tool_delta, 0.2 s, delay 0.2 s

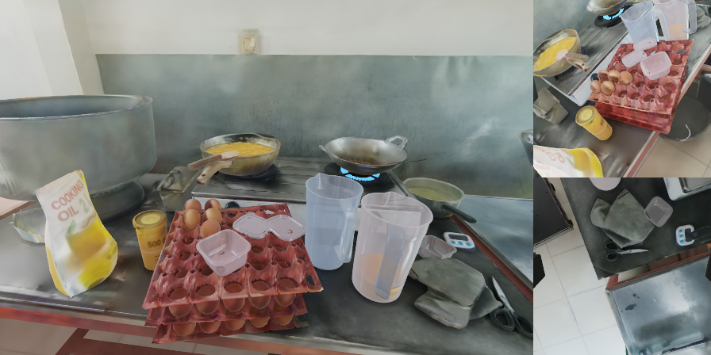R 525 -35 387, -26 95 14, 44 -1 90, 82. L -328 30 180, 66 38 65, 52 39 -76, 82. Base. Head 0 25. Camera 484, 1 41 91, 100 -2 0

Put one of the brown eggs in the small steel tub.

R500500500500500500500 L500500500 B520501505
